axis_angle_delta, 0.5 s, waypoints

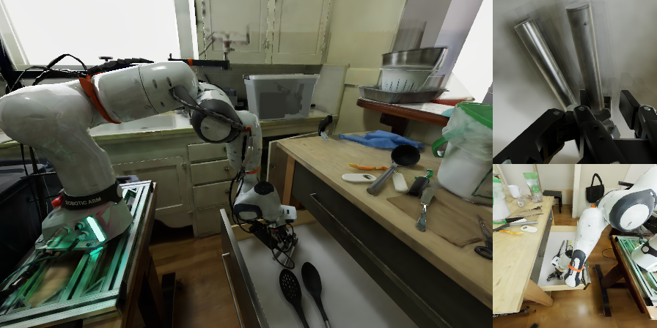R 613 30 -388, 35 4 -93, -36 93 -9, 37. Camera 278 -541 317, 24 86 -44, 97 -25 2

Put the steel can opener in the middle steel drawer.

position: -0.3 0.2 -0.1; rotation: 0.19 0.78 -0.60 0.8; gripper: 3.6
